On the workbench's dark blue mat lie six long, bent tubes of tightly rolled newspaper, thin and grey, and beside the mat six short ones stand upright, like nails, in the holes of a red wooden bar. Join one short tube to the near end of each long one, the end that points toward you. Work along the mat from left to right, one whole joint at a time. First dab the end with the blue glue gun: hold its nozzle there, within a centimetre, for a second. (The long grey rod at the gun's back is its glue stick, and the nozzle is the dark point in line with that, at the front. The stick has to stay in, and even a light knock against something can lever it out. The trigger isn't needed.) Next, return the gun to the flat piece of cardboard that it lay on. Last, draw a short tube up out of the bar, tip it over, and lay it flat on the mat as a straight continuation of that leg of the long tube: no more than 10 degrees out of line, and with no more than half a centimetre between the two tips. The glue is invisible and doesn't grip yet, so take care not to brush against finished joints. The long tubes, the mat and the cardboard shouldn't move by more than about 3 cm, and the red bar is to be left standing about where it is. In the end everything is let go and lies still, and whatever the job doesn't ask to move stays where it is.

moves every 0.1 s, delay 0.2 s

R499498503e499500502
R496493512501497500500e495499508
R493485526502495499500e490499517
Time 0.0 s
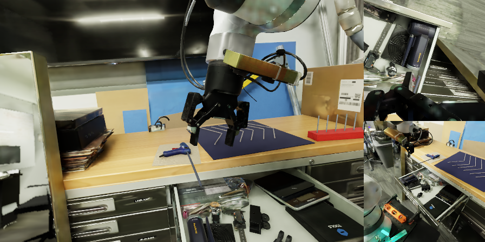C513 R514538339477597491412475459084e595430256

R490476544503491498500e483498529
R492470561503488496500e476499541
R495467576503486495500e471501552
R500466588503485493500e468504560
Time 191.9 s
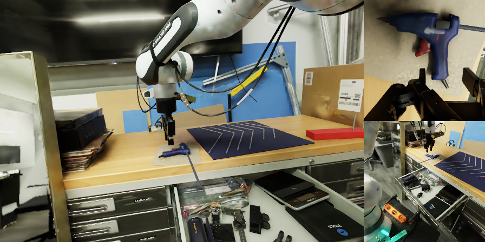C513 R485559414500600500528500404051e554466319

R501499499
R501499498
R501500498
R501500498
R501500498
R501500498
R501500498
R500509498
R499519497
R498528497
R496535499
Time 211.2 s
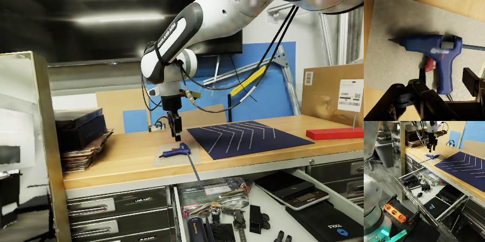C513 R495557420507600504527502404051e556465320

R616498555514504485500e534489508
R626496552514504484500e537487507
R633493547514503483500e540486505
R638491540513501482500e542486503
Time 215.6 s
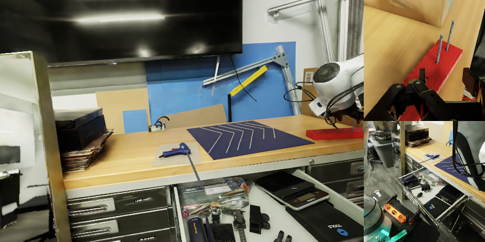C513 R673554430569558544553500415049e611449313

R518514511500500500490
R517512511
R516510511
R514508510
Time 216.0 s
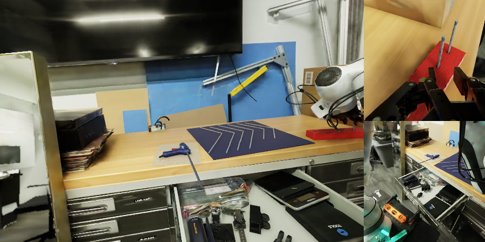C513 R677558432569558544553500415028e614452316

R512507509
R508504506
R508503505
R508502505
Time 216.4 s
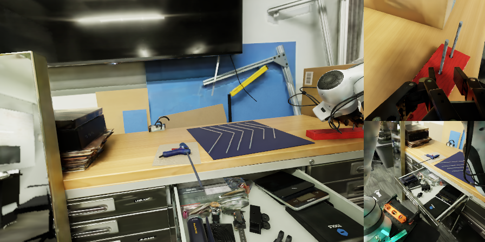C513 R681560435569558544553501415028e616455318

R509502505
R509503505
R507502504
R505502503
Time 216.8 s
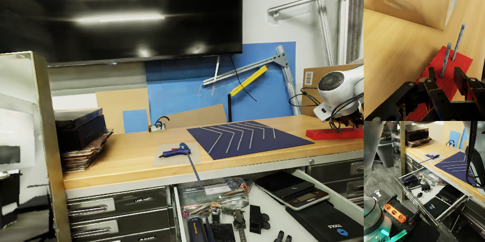C513 R682561436569557544553501415028e617457319

R503500502
R502500501
R502499500
R502499499
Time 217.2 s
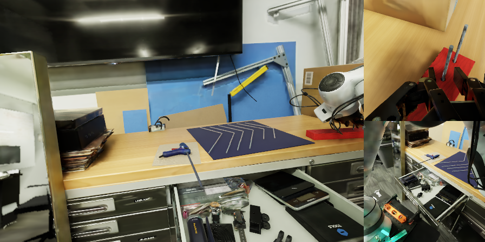C513 R683562437569557544553501415028e617458320

R502499499
hold
hold
hold
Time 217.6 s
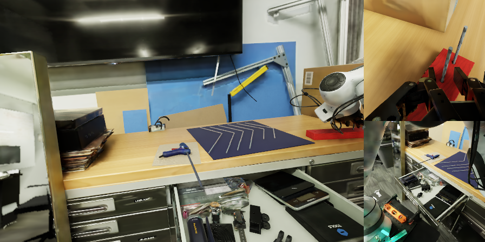C513 R684562437569557544553501415028e617458320

hold
hold
hold
hold
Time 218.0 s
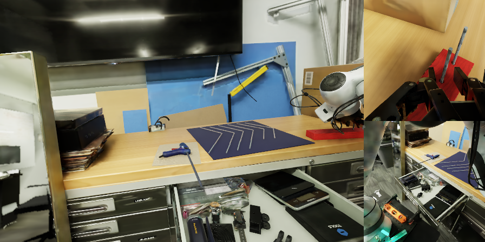C513 R684562437569557544554500416028e617458320

hold
R500500500500501500473
R500500500500501500473
R500500500500501500475
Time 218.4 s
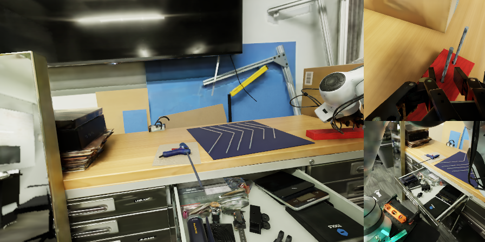C513 R684562437569557544554500416026e617458320

R500500499500501500485
R500500499500501500495
hold
hold
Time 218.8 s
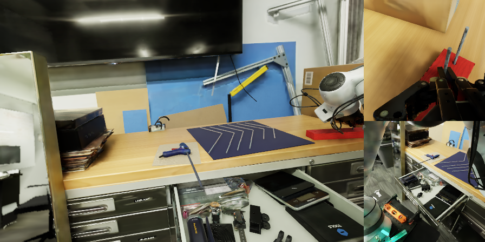C513 R684561437569557544554500416004e617458320

hold
hold
hold
hold
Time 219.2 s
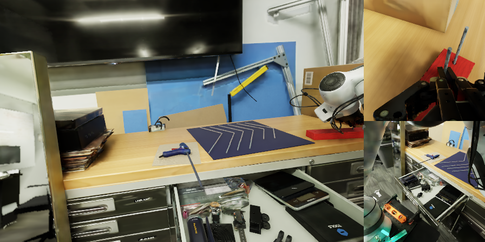C513 R684561437569557544554500416004e617458320

hold
R499499496
R498498493
R498493493
R498488493
R498484493
R498480493
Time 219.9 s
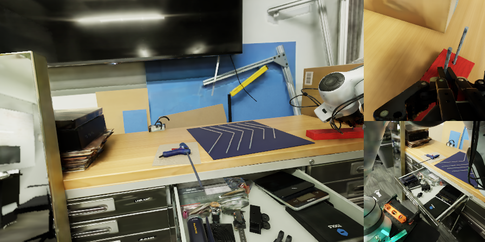C513 R684561437569557544553500415004e617458320

R498479493
R498478492
R497476492
R497474491
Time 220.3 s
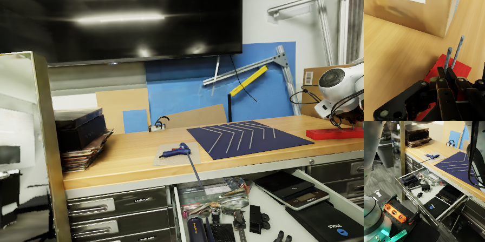C513 R684557438570557544553500415004e616456319

R492468491502501503497
R486464490504503506497
R476473489508507511497
R468484489512510514497
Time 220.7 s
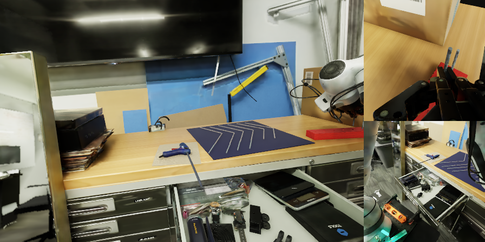C513 R684550438570557544552502415004e615453317

R463494488514512517497
R461500488515514518497
R461501489516515518497
R461500489516516518497
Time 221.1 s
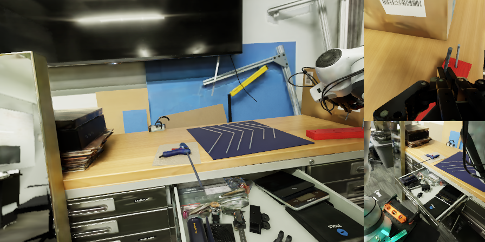C513 R676545438566561543542518411004e613450313

R462499489517516518497
R463498489516517518497
R463498489516517519497
R463498489516517519497
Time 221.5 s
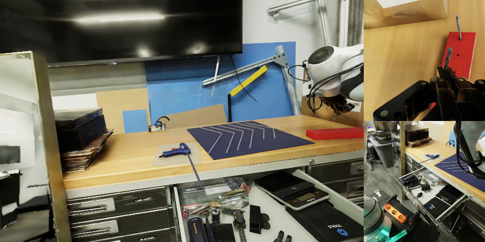C513 R665547437562566543524537410004e610448312

R463498490515517518497
R462498490515518518497
R462498490515518518497
R463497490515518518497
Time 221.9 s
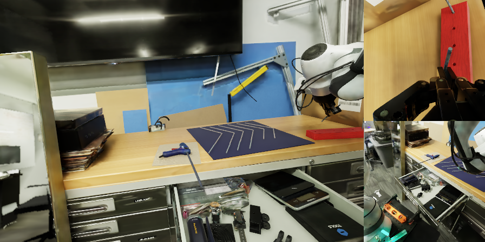C513 R655548437557570543500552415004e608446310

R464497490514519518497
R464497490514519518497
R464497491513519518497
R464497491513519518497
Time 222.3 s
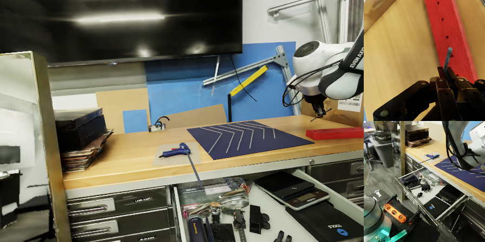C513 R644549436552574543475561425004e606444309

R464497491513519518497
R464497491513520518497
R464497491512520518497
R464497491512520518497
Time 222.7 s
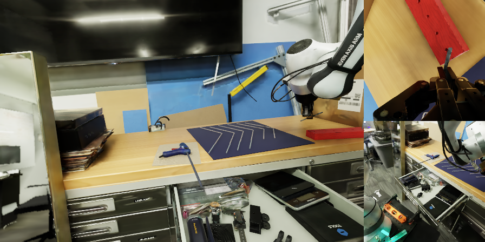C513 R634549436546578542451563440004e604443308

R465496491512520518497
R465496492511520517497
R465496492511520518497
R464497492511521518497
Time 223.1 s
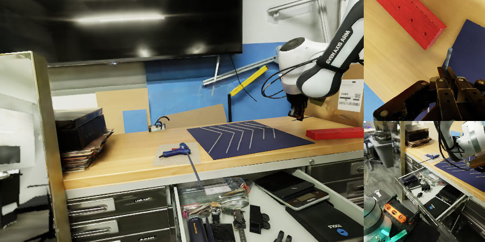C513 R623550435541581542429557459004e601443307

R465497492510521518497
R465497492510521517497
R465496493509521517497
R465496493509521517497
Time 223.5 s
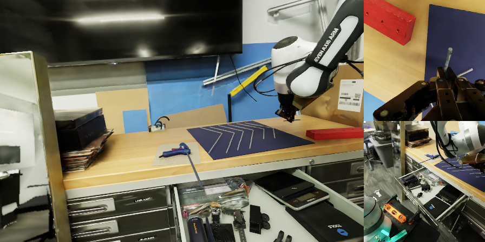C513 R613551435535584541413546480004e599442307

R465496493509521517497
R466496492509522517497
R467496492508522517497
R469496493507520516497
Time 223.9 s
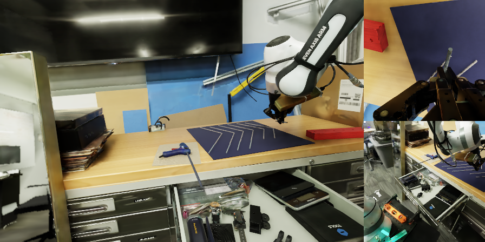C513 R602552435529586541405531503004e597442307

R477495494506515513497
R480495494505513511497
R483495494505512509497
R484495494504511508497
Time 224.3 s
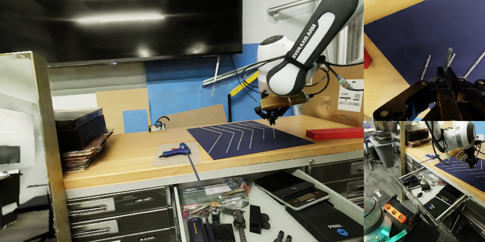C513 R593552434524588540404516522004e596442307

R485496494504510508497
R489495494503508506497
R490495495503507506497
R490495495503507505497
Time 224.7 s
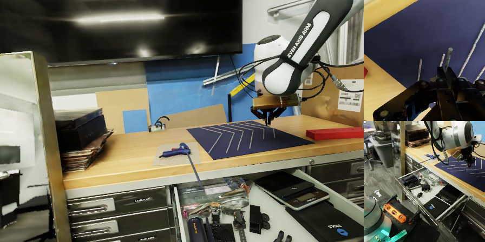C513 R589552434521589540406508532004e595442307

R489495495503507506497
R490495495503506505497
R493495495503504504497
R496495496503503502497
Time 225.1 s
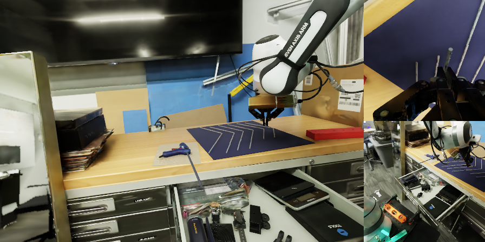C513 R586553434520590540408503538004e594442307

R498495496502502502497
R498495496
R499495496
R499495495
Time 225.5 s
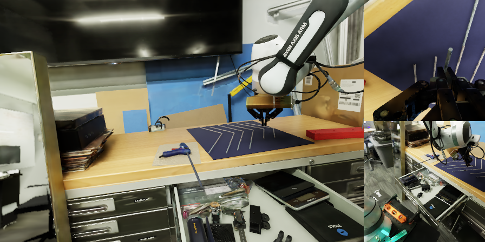C513 R585553434519590540409501541004e594442307

R500496496
R501497497
R501499499
hold
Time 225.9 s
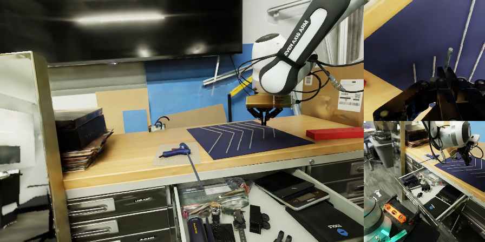C513 R585551433519589541409500541004e594441305

hold
hold
hold
hold
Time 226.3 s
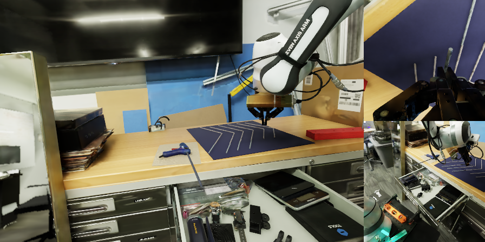C513 R585551432518589541409500542004e594441305

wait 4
R500511501
R500522501
R500534501
R501539501
R501535502
R500530502
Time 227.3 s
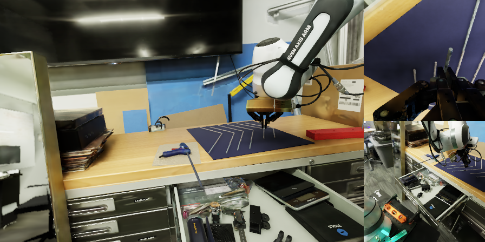C513 R585556432518589541409500541004e595442307

R499523503
R499518504
R500511505
R500510506
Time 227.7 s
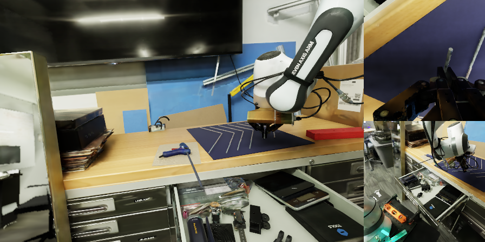C513 R585566431517590540409499541003e595445312

R501509507
R501509507
R502508509
R502508511
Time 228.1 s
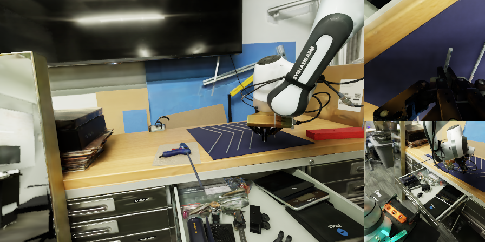C513 R585569431517590540409499541003e595446313

R503506513
R503505514
R502504512
R501503510
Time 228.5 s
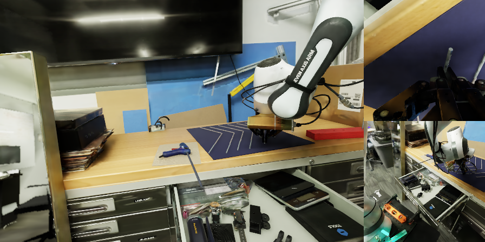C513 R585570431517590540409499542003e595447314

R501502509
R501502508
R501501508
R500502507
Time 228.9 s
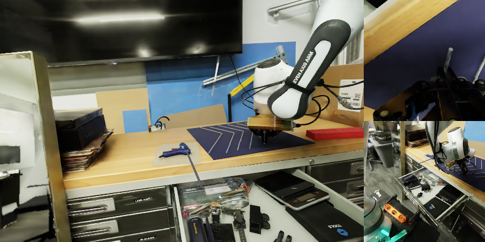C513 R586571432517590540409499542003e595448315

R500502505
R500501503
hold
hold
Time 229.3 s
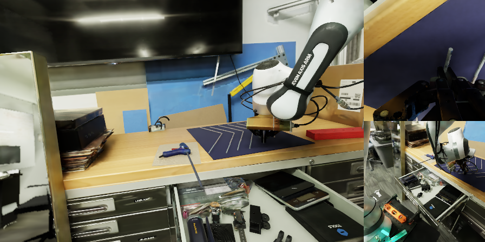C513 R585571434518589541409500541003e595449316

hold
hold
hold
R500500498499500500514
hold
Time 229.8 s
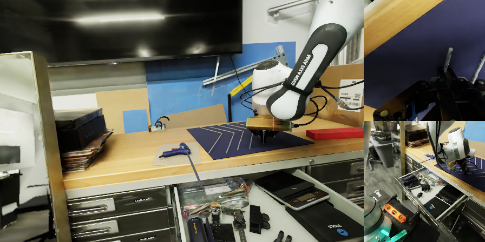C513 R586571434518589541409500541003e595449317

hold
R500500498499500500492
R500500498499500500488
R500500498499500500491
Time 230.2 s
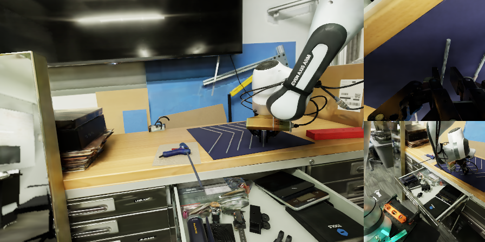C513 R586571434518589541409500541016e595449317

hold
hold
hold
hold
hold
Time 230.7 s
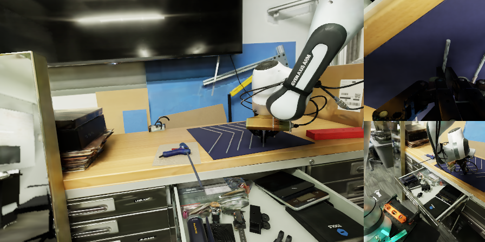C513 R585572434518589541409500541006e595449317

hold
hold
R500498500500500500514
R500497500
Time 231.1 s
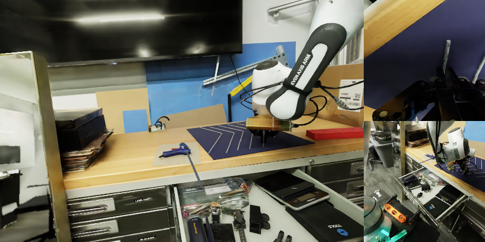C513 R586572434518590541409500542006e595449317

R500490500
R500483500500500500492
R501470500500500499531
R502459499500500499533
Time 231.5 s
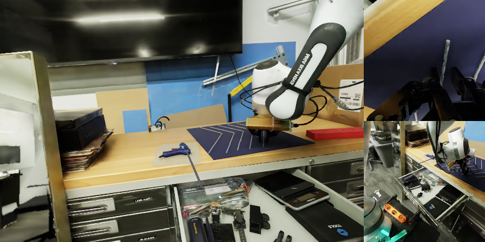C513 R585571434518590540409500542019e595449316

R502455498500500499537
R502455497501500499528
R502469496501500499519
R502483495500500499510
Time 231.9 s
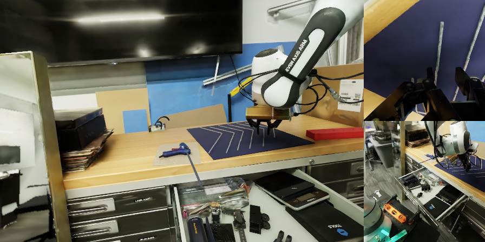C513 R585561435518590540409500542036e595445312

R501494494
R501500494
R501500495
R502499496
